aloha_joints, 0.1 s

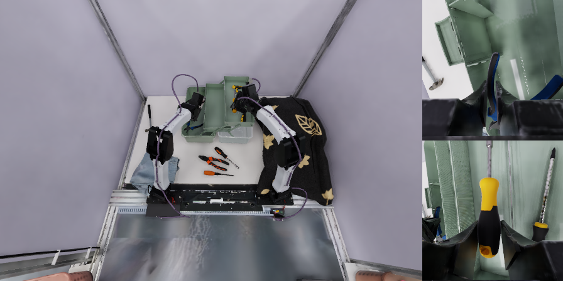R joints 22 109 101 -33 3 39, 479 -90 227, 72 25 -64, -10 -88 -46, 34. L joints -22 116 98 -38 -22 7, 476 180 135, 62 15 -77, -25 -90 -37, 11. Camera -177 29 982, 49 2 -87, 1 -100 -2
[-0.391, 2.022, 1.714, -0.671, -0.389, 0.115, 0.13, 0.388, 1.896, 1.770, -0.580, 0.052, 0.673, 0.40]

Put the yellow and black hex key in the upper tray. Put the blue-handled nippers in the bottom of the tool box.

[-0.367, 2.050, 1.570, -0.471, -0.280, -0.070, 0.00, 0.406, 1.901, 1.732, -0.525, 0.078, 0.700, 0.00]
